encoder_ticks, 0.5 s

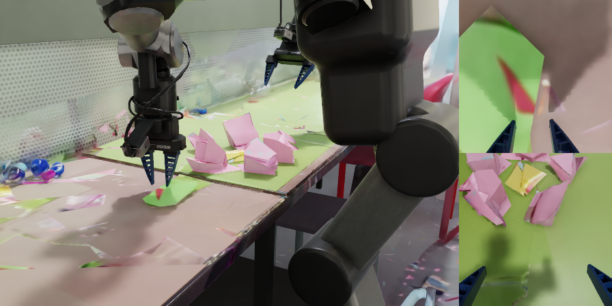R joints -55 -100 68 -87 35 -66 -10, 333 -332 167, 5 62 -79, 100 -9 -1, 101. L joints -73 64 -85 -105 -101 -64 103, 346 206 21, -1 0 -100, 96 29 -1, 31. Camera -302 913 373, 53 -80 -29, -83 -55 0
1426,912,2822,1053,2445,1293,1940,101,1219,2775,1080,853,900,1325,3217,31

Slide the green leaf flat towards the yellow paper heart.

1426,912,2822,1053,2445,1293,1940,101,1122,2869,1146,772,1023,1222,3229,101
